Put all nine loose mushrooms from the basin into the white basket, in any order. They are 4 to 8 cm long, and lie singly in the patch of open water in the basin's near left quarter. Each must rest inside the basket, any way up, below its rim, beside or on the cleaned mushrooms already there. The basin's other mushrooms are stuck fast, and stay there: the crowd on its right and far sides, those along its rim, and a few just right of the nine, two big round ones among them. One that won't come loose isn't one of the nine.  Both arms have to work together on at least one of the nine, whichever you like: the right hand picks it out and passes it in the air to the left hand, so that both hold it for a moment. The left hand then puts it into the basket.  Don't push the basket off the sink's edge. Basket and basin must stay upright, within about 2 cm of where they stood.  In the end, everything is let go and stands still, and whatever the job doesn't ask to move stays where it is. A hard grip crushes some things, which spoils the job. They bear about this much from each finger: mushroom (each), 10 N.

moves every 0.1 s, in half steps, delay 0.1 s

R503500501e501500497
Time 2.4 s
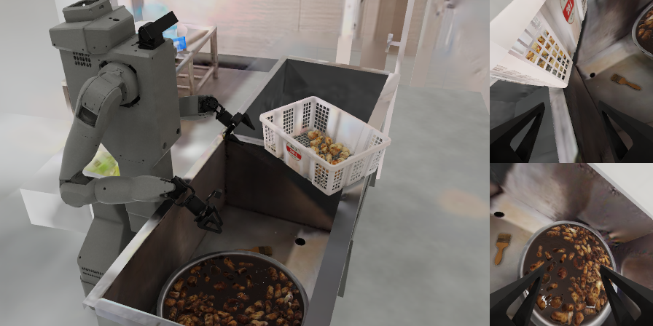C534 R478796577573563473499461408089e339787625 L505776702577559474442545432089e367780750

R504498499500500500500e502500493
R511496502499496498500e503502486
R518494508499494498500e507502478
R524492513499492498500e508502469
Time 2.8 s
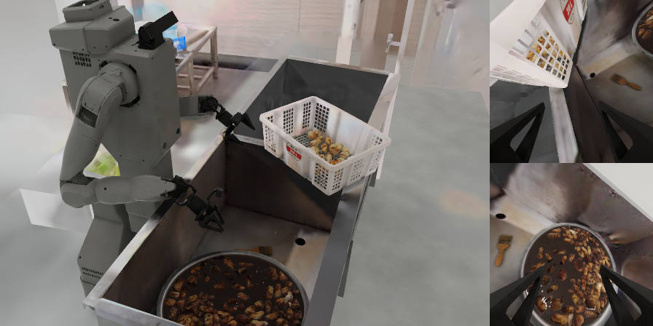C534 R481795578575561474501461408089e340787623 L505776702577559474442545432089e367780750

R529490515501490497500e511502462
R532488518500488496500e514502457
R535486521499486496500e516502450
R539486524499484496500e520500444
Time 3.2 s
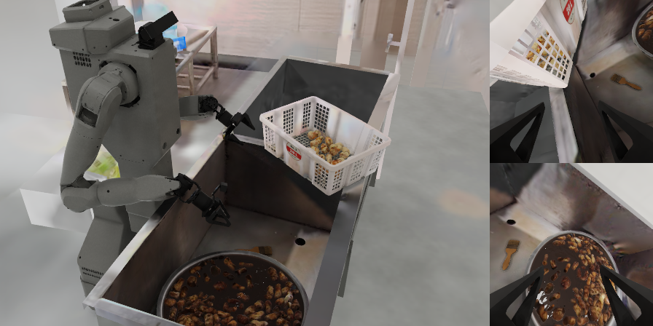C534 R487792584578560483508462408089e343788616 L505776702577559474442545432089e367780750

R539484526500482496500e523500440
R539482526499482496500e523498436
R538484529499482496500e526496431
R536486529499480498500e529492428
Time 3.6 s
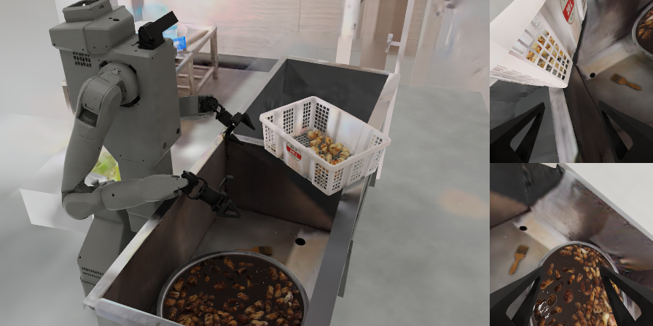C534 R495789593582557495520464409089e347787605 L505776702577559474442545432089e367780750

R533488526497478499500e529490423
R532488524496480500500e530486421
R529490526496480501500e532482418
R525494521496480501500e532478418
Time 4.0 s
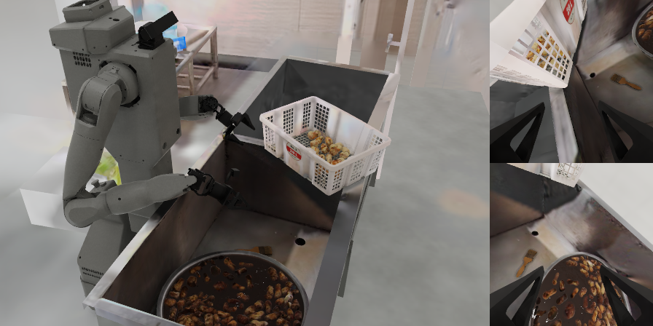C534 R501786601582557509534463413089e353785591 L505776702577559474442545432089e367780750

R521496516497480503500e531472416
R517500511495480504500e531468416
R513502506493482505500e529464417
R510506498494484507500e527460418
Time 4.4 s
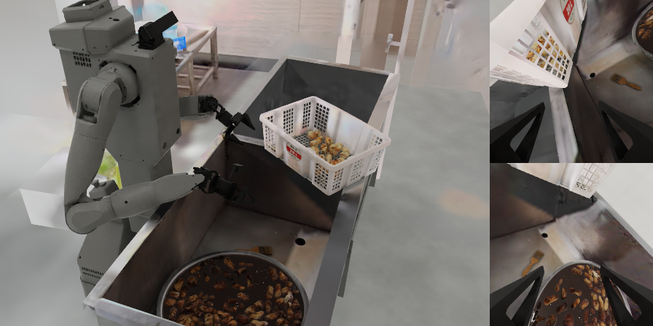C534 R505786607578559521548464420089e359780575 L505776702577559474442545432089e367780750

R506508493495484508500e528456419
R503508486495486508500e524452421
R501510478493488509500e522448421
R496514472493488509500e519444425
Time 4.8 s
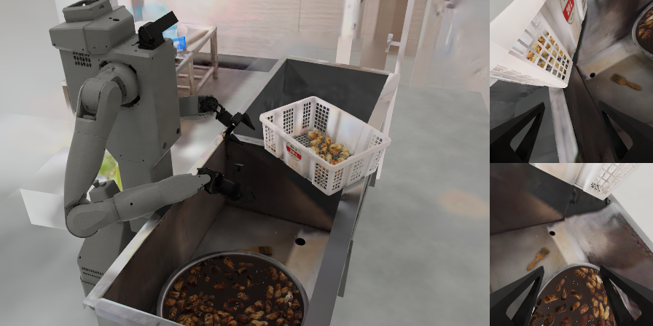C534 R505788609571564529560466427089e364771561 L505776702577559474442545432089e367780750

R495514463493490511500e516440428
R492514454491494512500e513438431
R490514450491496512500e510436435
R489512447493496511500e508436440
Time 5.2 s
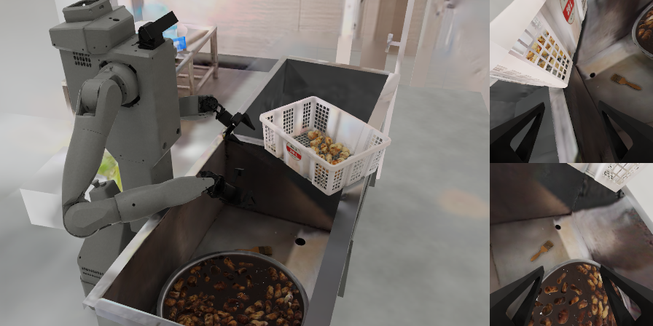C534 R502792605563570533568470433089e367760548 L505776702577559474442545432089e367780750

R488512438493498511500e503436444
R487510435493500511500e500436449
R484508433493502511500e499436451
R483506432493504511500e497436456
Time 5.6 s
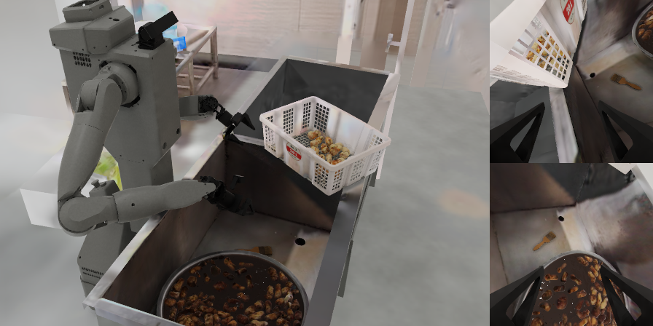C534 R499795596556576533572474436089e367749538 L505776702577559474442545432089e367780750

R485504429493504511500e494438462
R485502429493506509500e493442464
R485500431495506508500e491444469
R482500434496506508500e488448474
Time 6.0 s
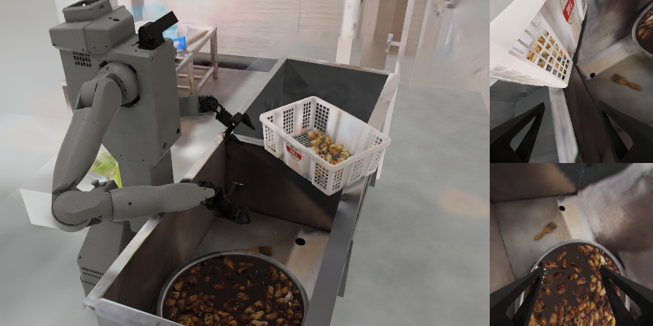C534 R494796586550581530573479435089e367738532 L505776702577559474442545432089e367780750

R484498433494508507500e489452476
R484498440494508507500e489456481
R486498445496506506500e489460483
R490496448498506505500e491466486
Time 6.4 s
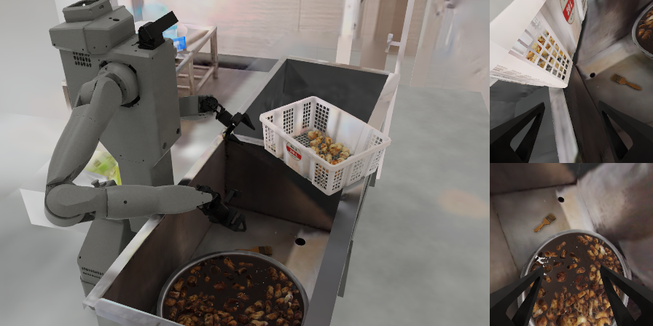C534 R491796577547584527572481433089e365730528 L505776702577559474442545432089e367780750

R490494455497506503500e490470489
R491496463497506503500e490476491
R492500473e493482494
R497500480e496488495
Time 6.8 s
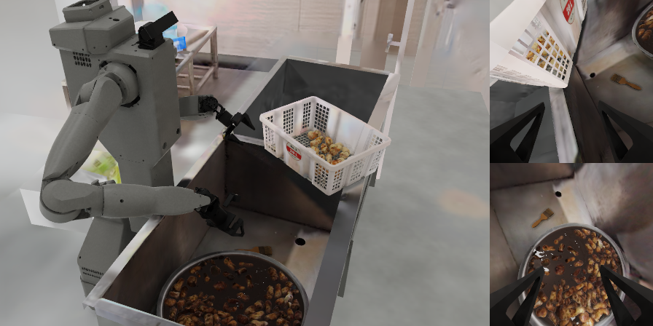C534 R489796572546585526571482432089e363726526 L505776702577559474442545432089e367780750

R500498483e497494497
R500498487
R500500489
R500498489
R500498489
R500500489
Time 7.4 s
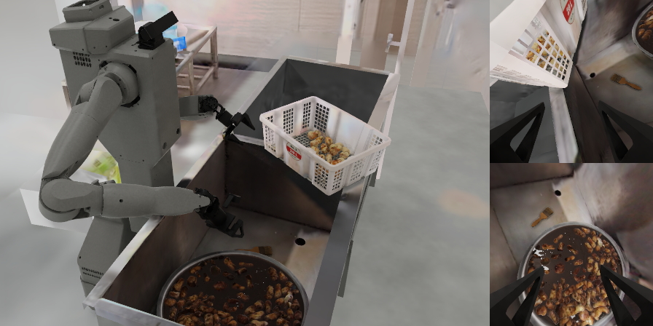C534 R489795571546585525571482432089e363725526 L505776702577559474442545432089e367780750

R500502494
hold
hold
hold
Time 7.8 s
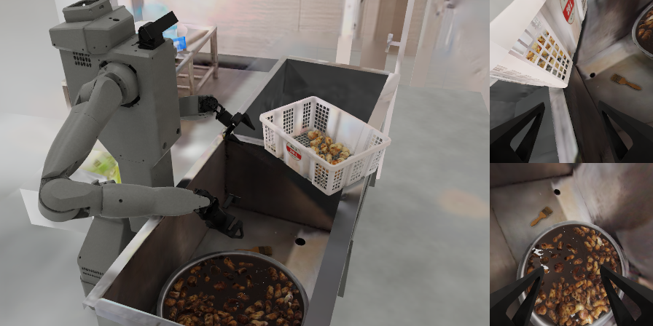C534 R489796570546585525570482431089e364725526 L505776702577559474442545432089e367780750

hold
R504510499497496503495
R509520497495490504495
R521534492489482506495
R528544500488474509495
R536552500486472509495
